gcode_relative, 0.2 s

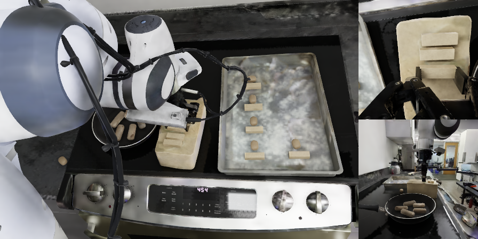R 519 6 100, 1 0 -100, 14 99 0, 50. Camera -4 -208 872, 56 22 -80, 14 -98 -17

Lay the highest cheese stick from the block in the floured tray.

G91 G1 X8.0 Y-35.8 Z8.0 A-1.2 B0.0 C1.1 S11.1
